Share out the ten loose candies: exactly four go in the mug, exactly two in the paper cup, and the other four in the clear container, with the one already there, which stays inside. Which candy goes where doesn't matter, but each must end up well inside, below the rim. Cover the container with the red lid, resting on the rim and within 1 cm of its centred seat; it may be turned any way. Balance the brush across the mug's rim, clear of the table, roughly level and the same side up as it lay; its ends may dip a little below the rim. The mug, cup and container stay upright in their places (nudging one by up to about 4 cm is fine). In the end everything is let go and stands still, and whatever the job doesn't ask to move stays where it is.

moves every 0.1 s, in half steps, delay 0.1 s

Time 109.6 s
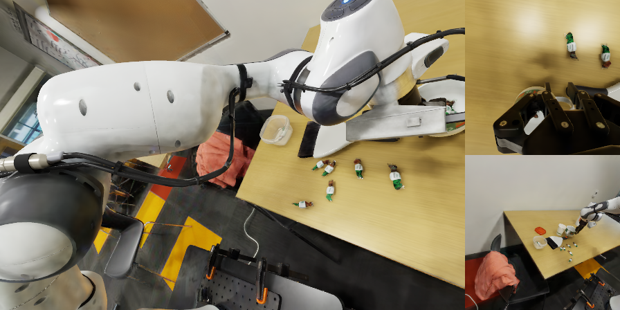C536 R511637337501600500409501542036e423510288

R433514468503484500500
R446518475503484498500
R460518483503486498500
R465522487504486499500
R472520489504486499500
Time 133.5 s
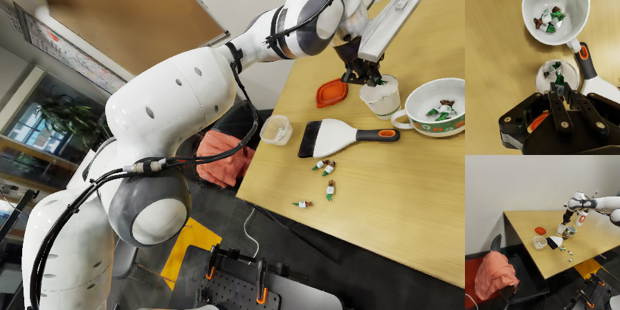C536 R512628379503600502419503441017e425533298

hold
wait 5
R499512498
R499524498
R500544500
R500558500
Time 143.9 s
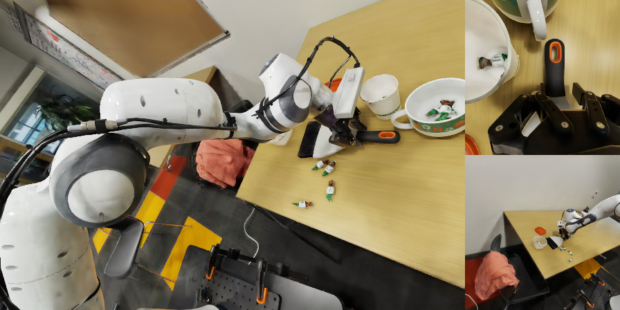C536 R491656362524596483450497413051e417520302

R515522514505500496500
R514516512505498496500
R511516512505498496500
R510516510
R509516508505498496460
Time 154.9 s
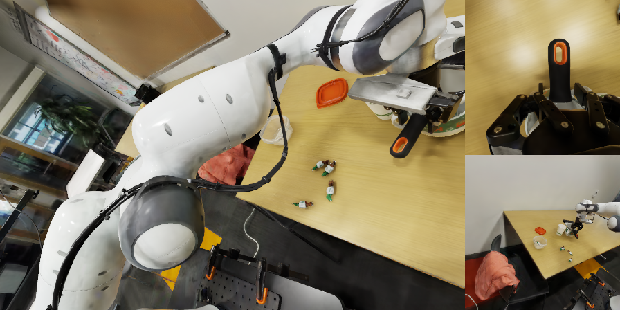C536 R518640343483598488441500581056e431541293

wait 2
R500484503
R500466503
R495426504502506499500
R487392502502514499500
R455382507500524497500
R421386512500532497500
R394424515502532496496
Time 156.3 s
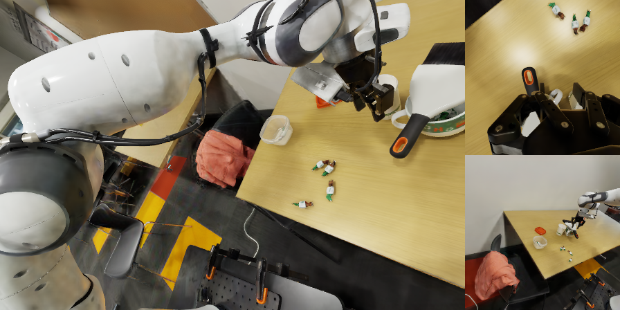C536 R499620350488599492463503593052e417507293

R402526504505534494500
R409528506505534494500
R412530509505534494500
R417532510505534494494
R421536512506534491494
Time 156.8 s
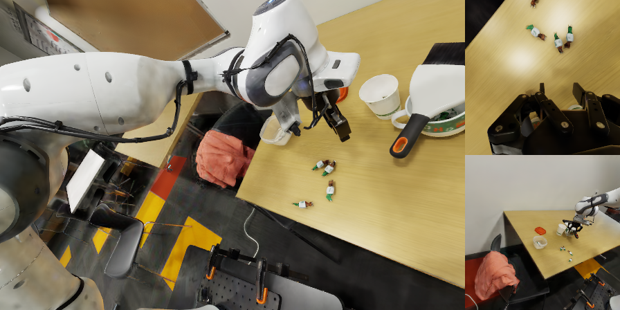C536 R480627353490599494481504598051e408498294

R426538511506534491495
R452524506505526494500
R455526507505526494500
R457530510505528494500
R452540513505532494500
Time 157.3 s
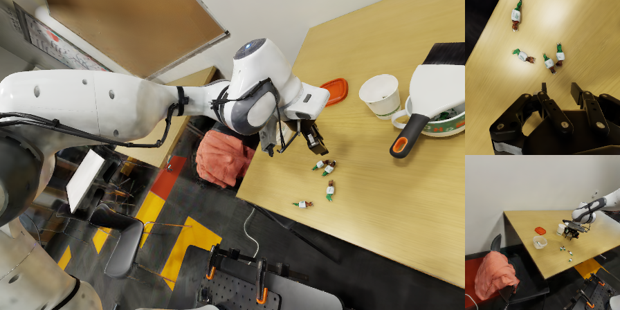C536 R467635355494600496495503600045e402495296

R466530511504524495500
R474534512504524495500
R486534511504522495500
R491538512504522495500
R496538511502520493500
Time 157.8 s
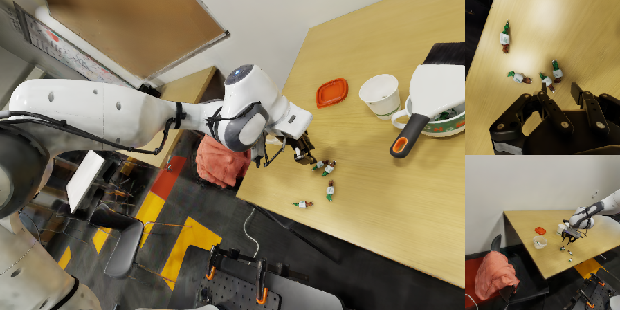C536 R456642356496600498509502600045e398495298

R500538513502518493500
R505532514504516495500
R512528513502514496500
R518526511502512496500
R521526512502512496500
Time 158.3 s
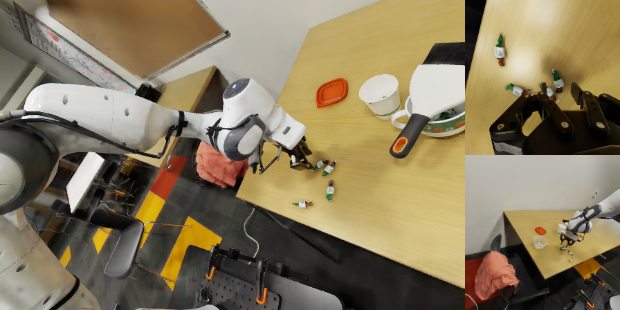C536 R452647356498600499516501599045e397496301

R521528512502512496500
R520530513502512496500
R520524513502510496500
R521518512502508496500
R522514513502508496500
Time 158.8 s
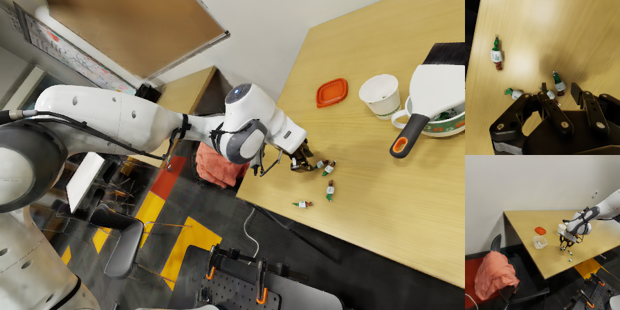C536 R451650356499600499519501598045e397498302

R524510512503508498500
R524510512502506499500
R523510510502506499500
R521510512
R517508512
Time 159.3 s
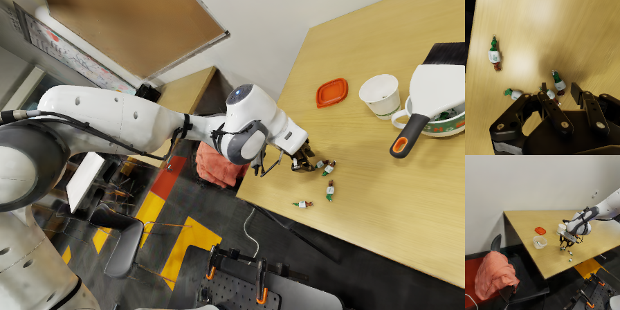C536 R452650356499600500522500598045e397499303

R510506510
R505504506
hold
hold
R499496496
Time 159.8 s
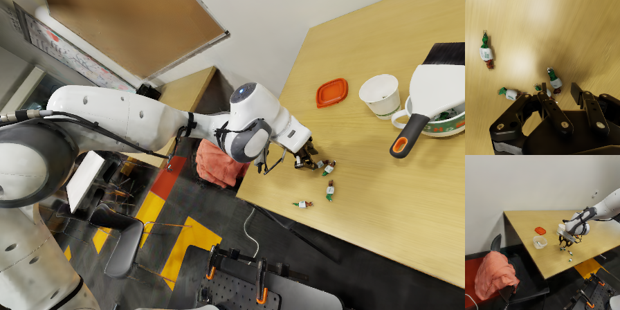C536 R454652358500600500523500597045e398501304

R499496496
R498496497
R496496498
R496496498
R496496498
R496496498
R496496498
R498500497500506500500
R499504498500512500500
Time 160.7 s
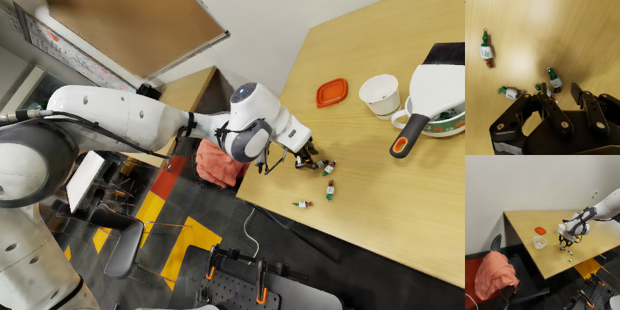C536 R454652358500600500523500597045e398501305

R500512497500520500500
R502518499500526500500
R503534498497524500500
R504548499497520500500
R504550502498514497500
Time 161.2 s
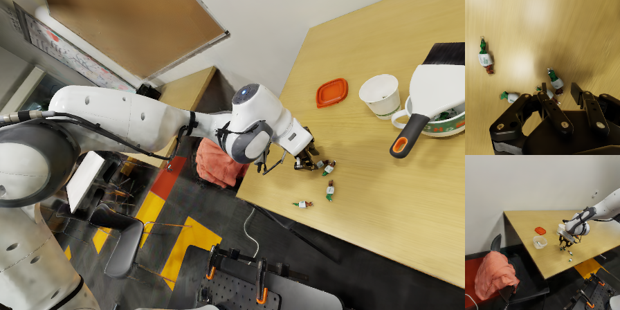C536 R454653357499600501531499595045e398502305

R508550507498510497500
R510536510499508496500
R511526512501506494500
R511516512501506494500
R510512510504506495500
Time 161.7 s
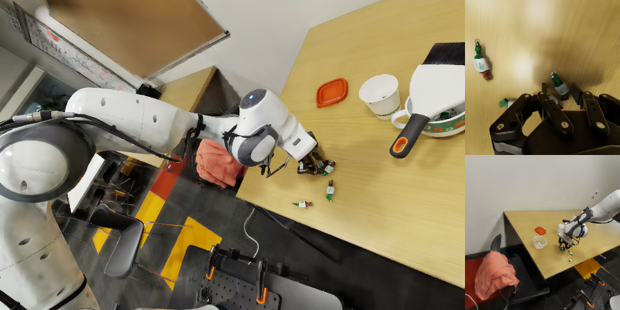C536 R454658357498600499534502594045e399505307

R508512511502506496500
R509512508502506496500
R506512508502504496460
R505510506502504496460
R501506504500502497460
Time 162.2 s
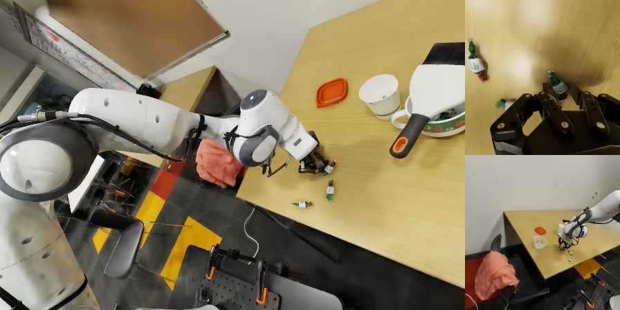C536 R455659357499600500536500593039e399506308

R498502504500500500466
R497498502500500500475
R499500498500500500476
R499500498500500500476
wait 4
R499484498
R499468498
R486436518
R475404536500498500490
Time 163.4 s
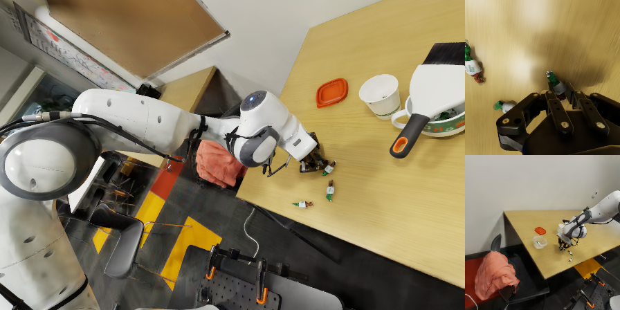C536 R455659359500600501537499593024e398506308

R453390561498496501490
R437386573495496504490
R434404572495496504490
R439424566494496502490
R451442555494498502490
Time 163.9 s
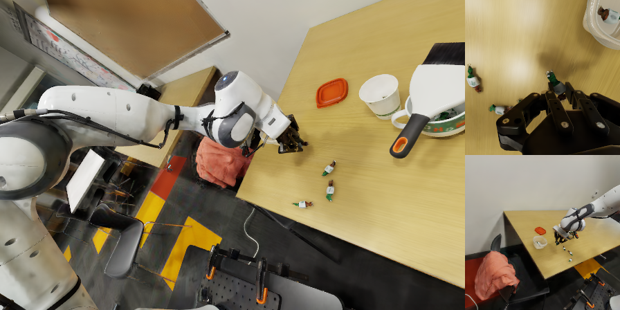C536 R446644374501600503535497593024e391500307

R457454553491498502490
R461460555491498502490
R461462557493498500490
R461466562493498500490
R459474566493498500490
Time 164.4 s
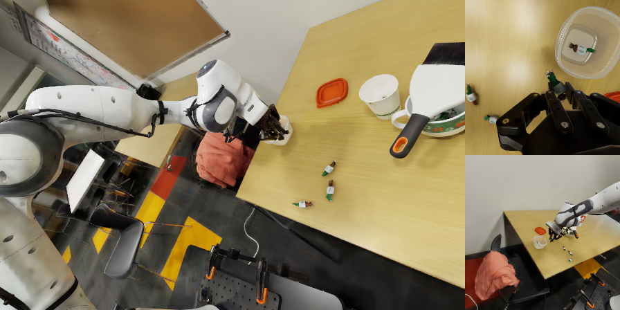C536 R436637388500600503534497594024e385499309

R462480566493498500490
R478488544492498499490
R482496539492498499490
R485500534493498498490
R487500532493498498490
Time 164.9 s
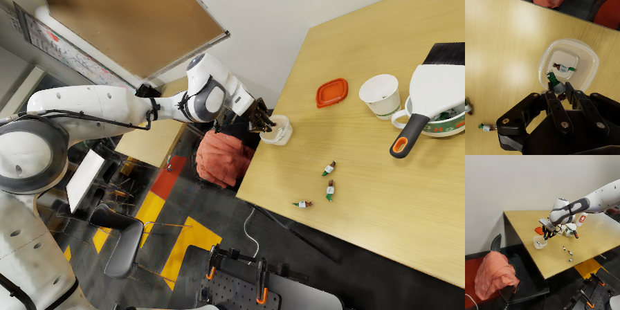C536 R428634398499600503534497594024e381501312

R487500530493498500490
R489498526493498500490
R491498522493498500490
R497496512494498499490
R496500508494498499490
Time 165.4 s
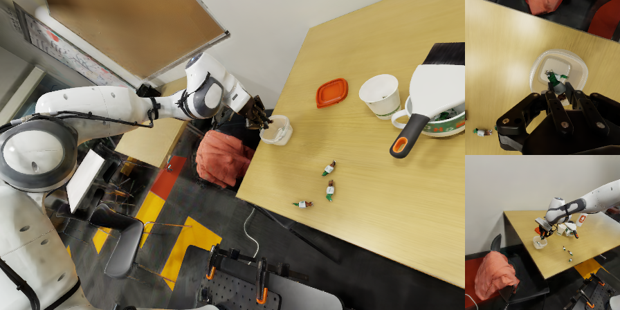C536 R425634405500600503533497594024e380504314

R495504506493498500490
R495506506493498500490
R494508509493498500490
R494506509494498499490
R496504505494500499490
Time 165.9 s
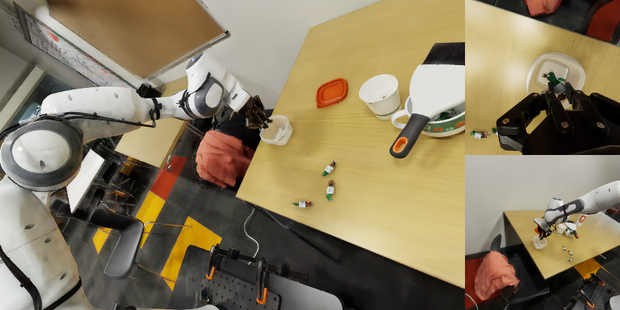C536 R424636407500600503533497595024e380506316

R498500501494500499490
R500496497494500499490
R500494497494498499490
R502494496494498499490
R502496496
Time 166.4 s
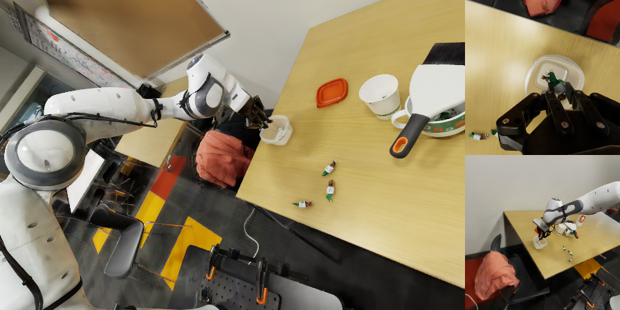C536 R424636408500600502533498594024e379507316

R500498497
hold
hold
hold
hold
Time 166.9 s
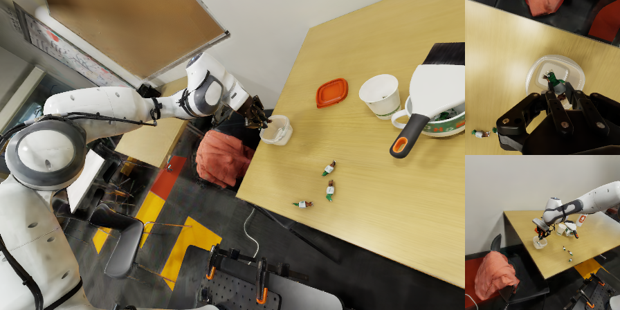C536 R423636407500600500532500595024e379507317

hold
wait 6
R502512499
R503524498
R503546498
R503560500
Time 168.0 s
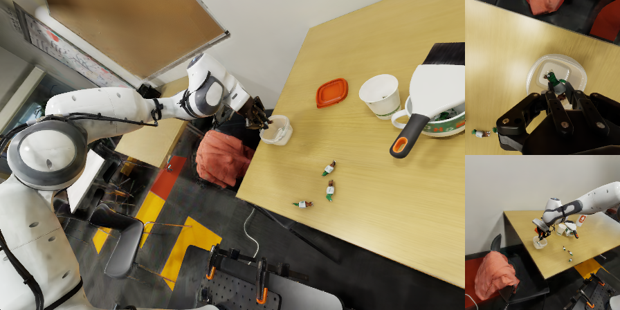C536 R424637407500600499532500595024e379508317

R504562505
R506548511
R505540514507500502490
R504534515507502502490
R502530516507502502490
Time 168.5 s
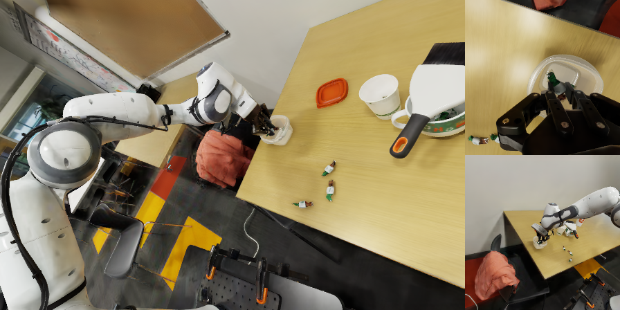C536 R424646405501600497532503595024e380513320

R500528517508502504490
R500526517510502503490
R500520517510502503490
R498520517508502504490
R496520515508502504490
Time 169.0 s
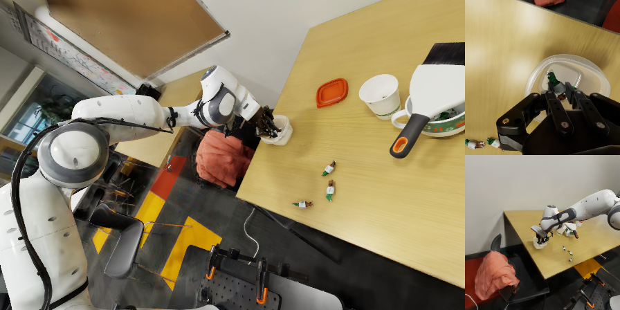C536 R425651405502600496531503595024e380516321

R496520515509502506490
R496516515509502506490
R496512515509502506490
R496508518509502506490
R495506516509502506490
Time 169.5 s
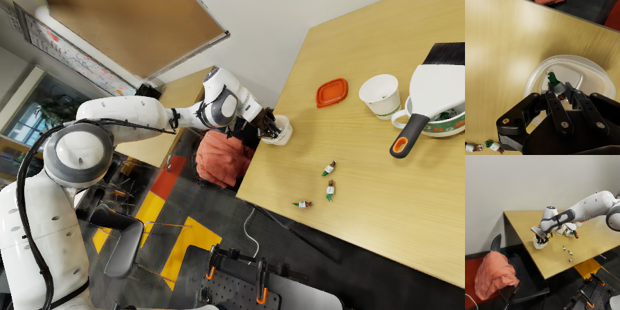C536 R425653405502600496531503595024e380517322

R495504516509502506490
R497504512508502504490
R499504506
hold
hold
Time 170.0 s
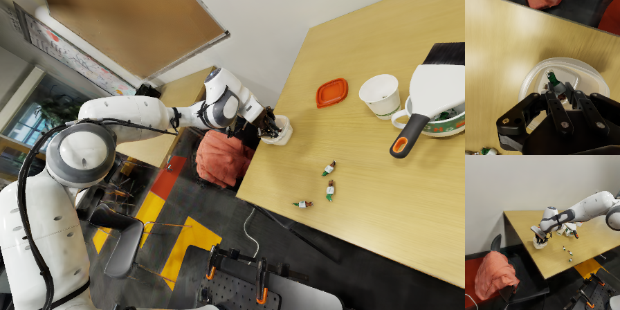C536 R424653407500600500533500594024e382518322

hold
hold
hold
hold
hold
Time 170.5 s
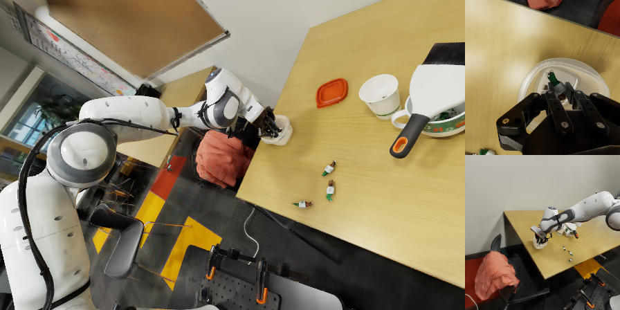C536 R424654407500600500532500595024e382518322

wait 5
R499496498
R500496500500500500514
R500496500500500500509
R500496500500500500509
R499496498
R499496498
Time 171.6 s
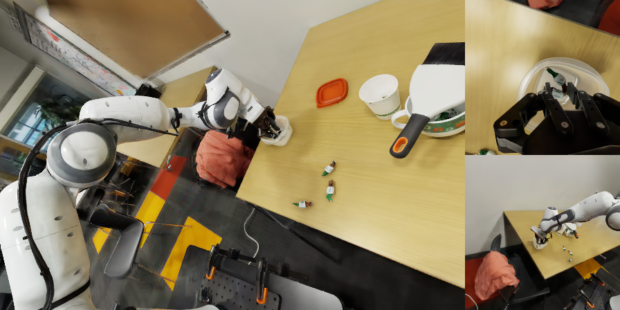C536 R424654407500600500532500595033e382518322

R499496498
R499496498
hold
hold
hold
hold
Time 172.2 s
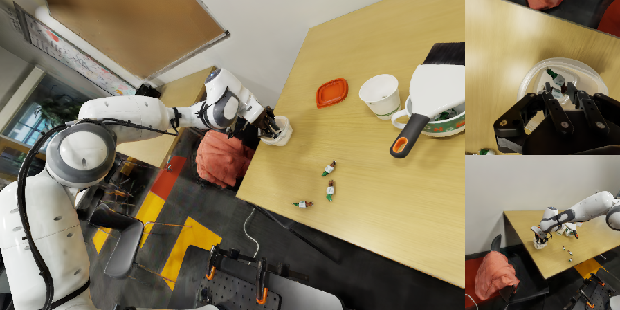C536 R424653407500600501532499595033e382518321

R500482500
R500464500
R500424497
R501392492
R504386452
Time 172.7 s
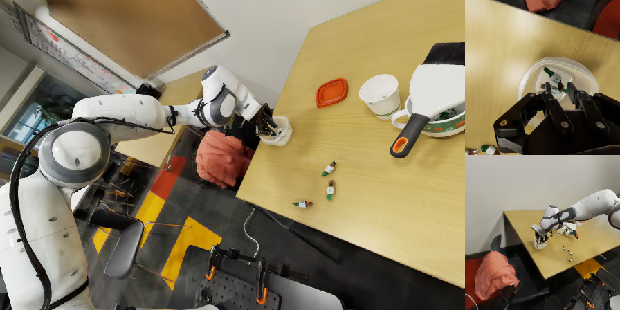C536 R424648408500600502533498595033e381514320

R507394412494498502500
R508428384493496500500
R506458372493496500500
R506478375494496499500
R505488411
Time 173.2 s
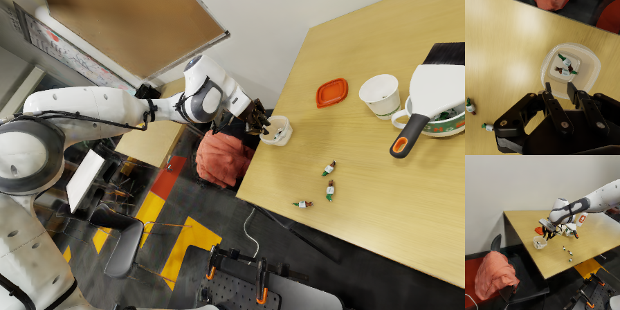C536 R426633397499600502532499595033e380500311

R507496417
R512498416
R516500408
R516498428
R517498427500496497505
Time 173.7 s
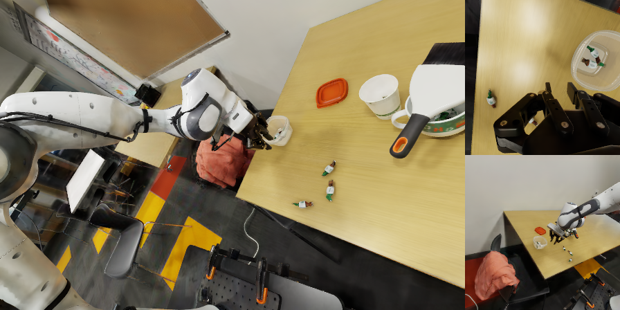C536 R427634378499600500532500595033e380491304

R518500424500496497505
R519504416
R518502434
R517504432
R518508431502496499500
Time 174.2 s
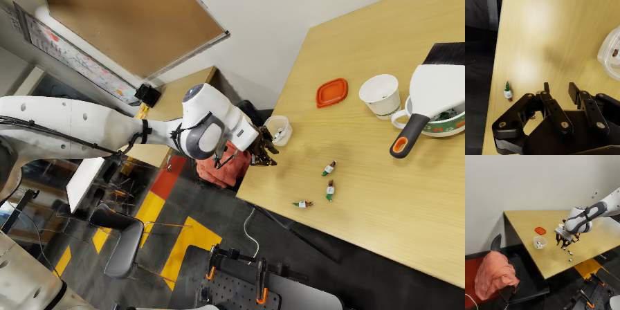C536 R428636363499600499531501595038e381487299

R518512421
R517508440
R515510441
R515514441
R514520432
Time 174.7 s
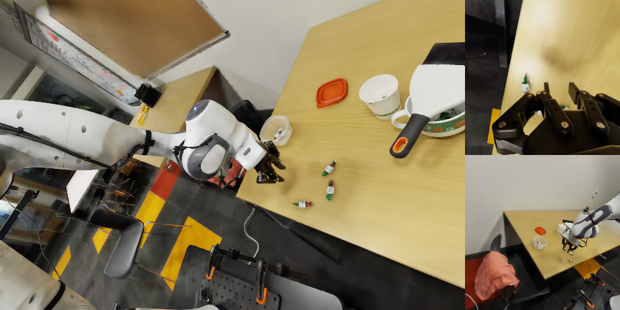C536 R430639350500600498529502596038e383485295

R511514449
R512518456504498499500
R512518466
R510518470
R512518473
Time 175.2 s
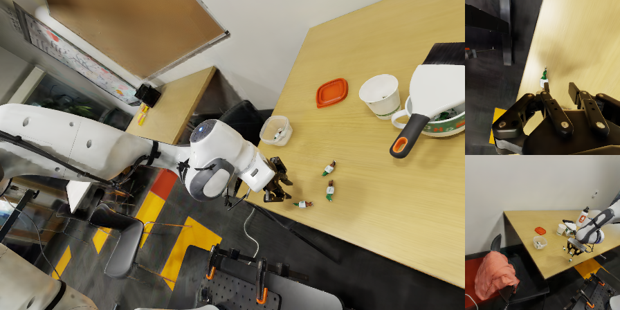C536 R431644336500600499529501596038e386485293

R513518480
R513516490503498500500
R514516499
R514518505
R513522508
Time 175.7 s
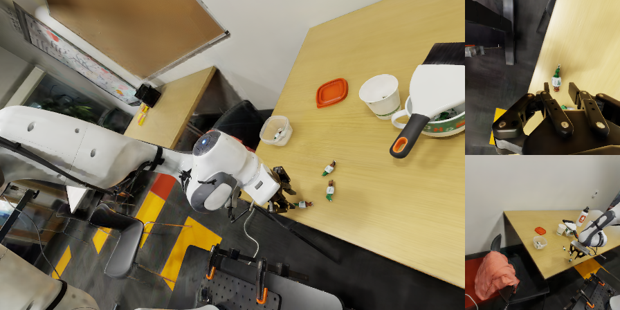C536 R432647329500600499528501596038e389485292

R513526508
R513528508
R514526509
R515522514
R515516516
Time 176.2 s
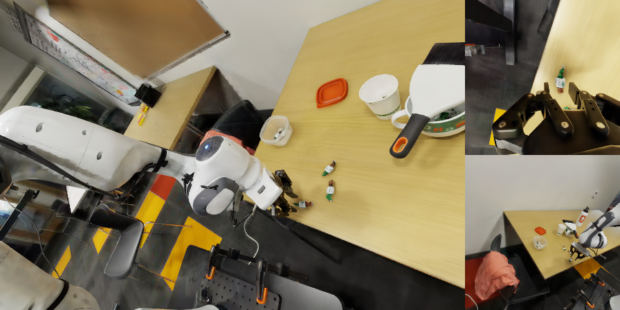C536 R432649327500600499528501596038e391486293

R516514518
R514512519
R514512519
R515510516
R512510513
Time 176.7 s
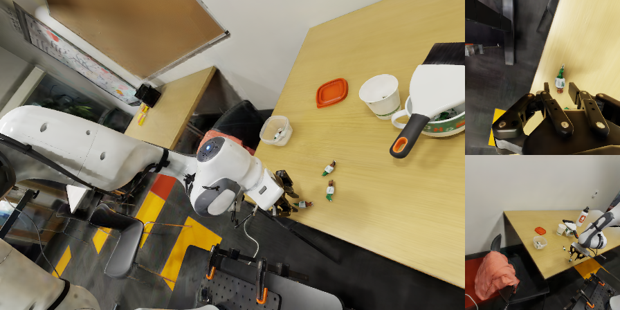C536 R432650328500600500528500596038e392487293

R509506508
R504504505
hold
hold
R497496500
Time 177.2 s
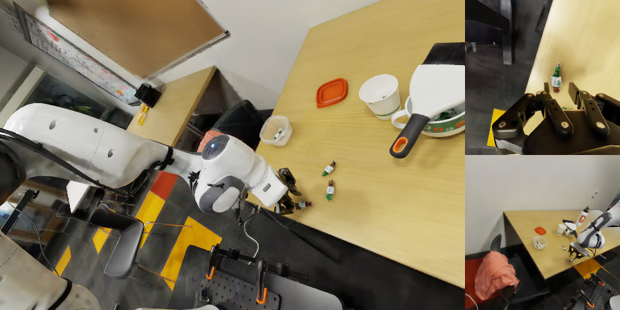C536 R434651330500600500528500596038e393488294

R499496498
R499496498
R499496498
R499496498
R499496498
R499496498
R499496498
R499510498
R499522498500502500500
R499538498
R500552500
R502554499
R506550501
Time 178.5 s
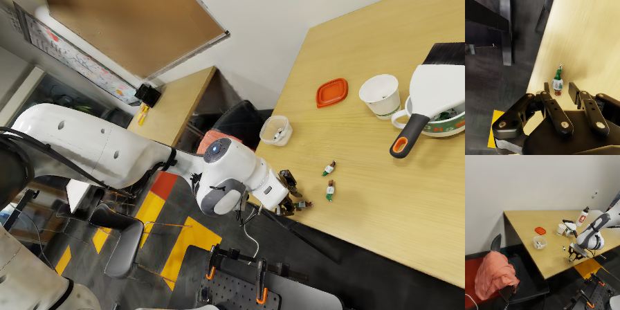C536 R433654329500600500529500596038e395490295

R505536504
R506526505
R506516508
R505512506
R504512505
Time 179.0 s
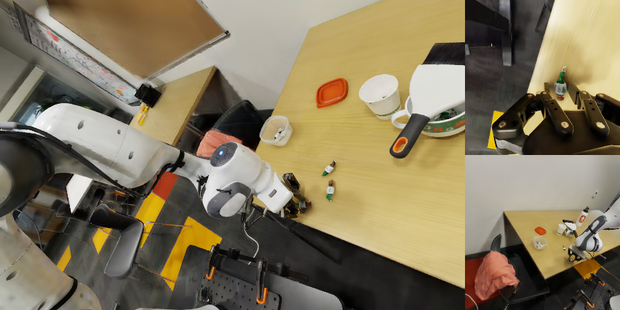C536 R433658329500600500529500596038e397493298

R504512505
R504512502500500500462
R504508502500502500462
R503506500500502500465
R501502502500500500474
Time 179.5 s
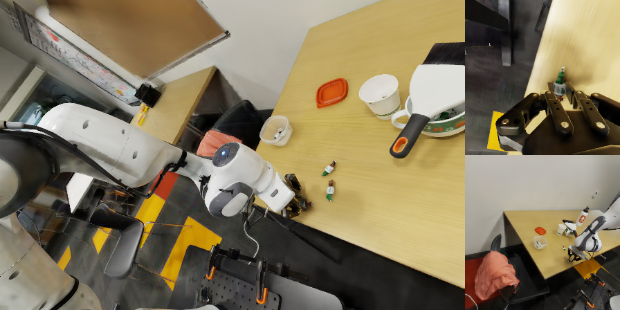C536 R434659329500600500529500596023e398494298

R498500501500500500480
R497500500500500500480
R499500498500500500480
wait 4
R497484500
R498466501500498500490
R498432524500490500490
R495398546500484500490
R489382578498480501490
R483380603497478502490
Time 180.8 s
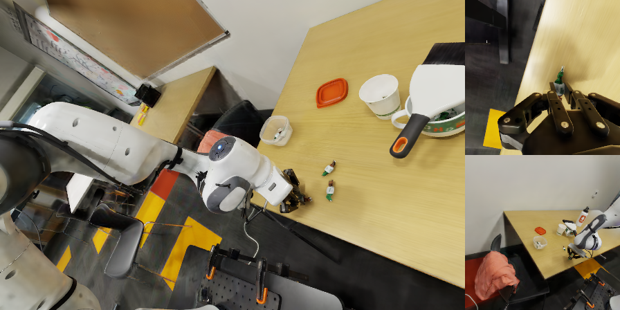C536 R435656332501600501526499596020e396493298

R481400604497480502490
R484422595497484502490
R490442580494486502490
R497456575493488500490
R498462577493488500490
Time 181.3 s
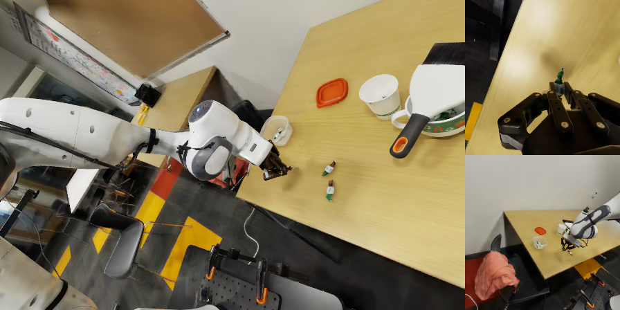C536 R431640355500600504511496599020e386487296

R499466581492488499490
R499474586492488499490
R499482588492488499490
R500486590492488499490
R500492593490488497490
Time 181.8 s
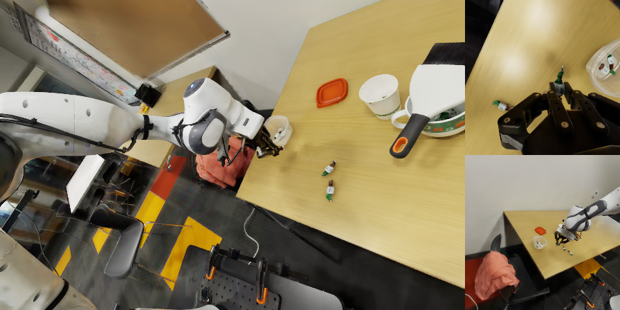C536 R430634371499600504501496600020e384489299

R500496596490488497490
R500498596490488497490
R501504597490488497490
R502508596492488496490
R502510596492488496490
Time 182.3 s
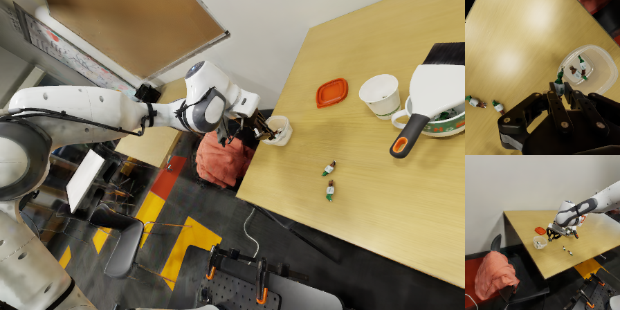C536 R429633390498600504492496600020e384496307

R503526590492486496490
R504538585492486496490
R505540564492488496490
R509548538492492496490
R510548520492494496490
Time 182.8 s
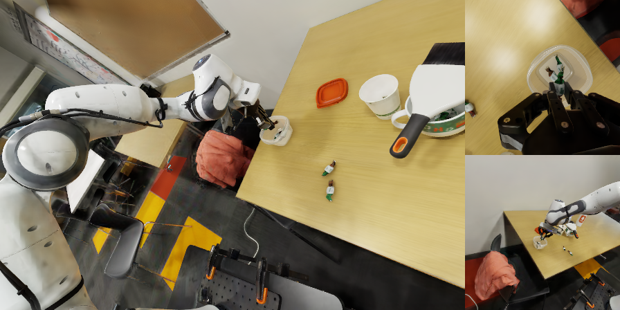C536 R427638404498600504485496599020e385506314

R510542507492494496490
R508534504492496496490
R508526504495496496490
R508512504495496496490
R508508504496496495490
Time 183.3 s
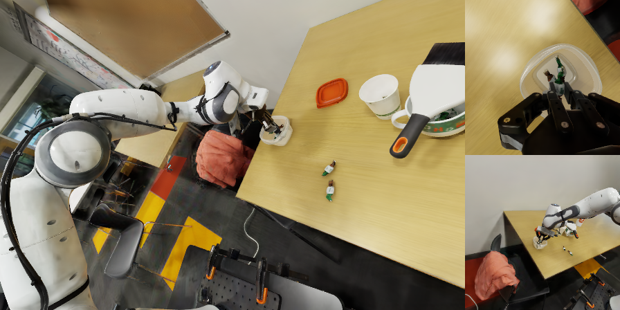C536 R427648406498600502483498599020e386514318

R509506506
R508508504
R508512504
R508514504
R509508506
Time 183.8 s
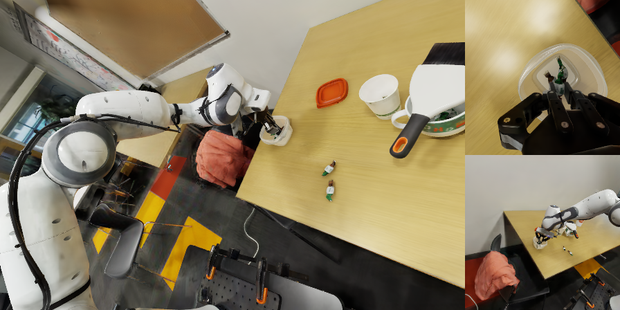C536 R427651406498600501483499599020e387516319

R509502506
R509496506
R509494506
R508492504
R508492504
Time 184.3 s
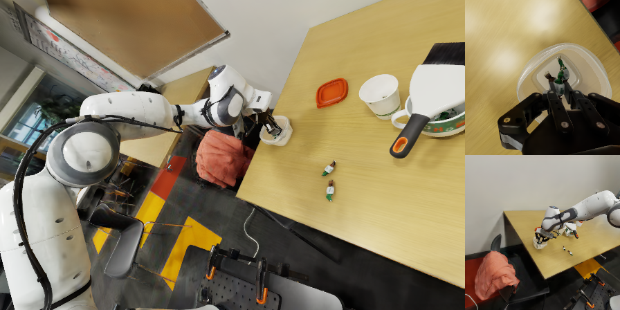C536 R428653406498600501483499599020e387517320

R507494502
R504496502
hold
hold
hold
